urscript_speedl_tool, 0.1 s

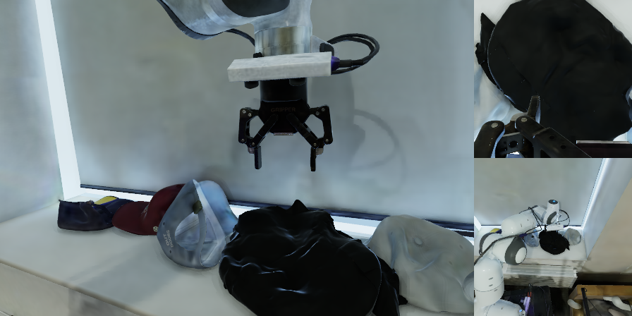R 73 132 504, -1 100 0, -95 -1 32, 88. Camera 340, -1 21 98, 100 6 0

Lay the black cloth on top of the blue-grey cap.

speedl(in_tool([-0.025, -0.005, 0.141, 0.00, 0.00, 0.00]), a=5)
rq_move(0)
